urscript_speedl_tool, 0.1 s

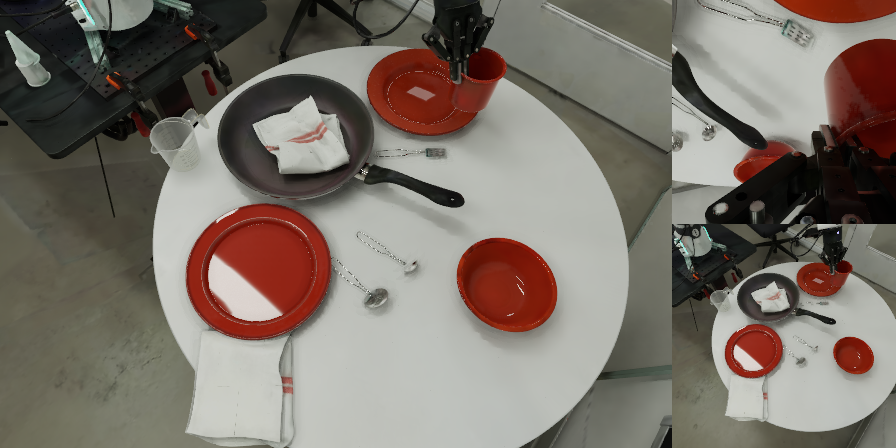R 225 553 582, 20 86 -48, 93 0 38, 7. Camera 741, 1 89 46, 100 -1 0

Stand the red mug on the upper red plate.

speedl(in_tool([0.202, 0.012, -0.043, 0.04, -0.01, 0.13]), a=5)
rq_move(255)
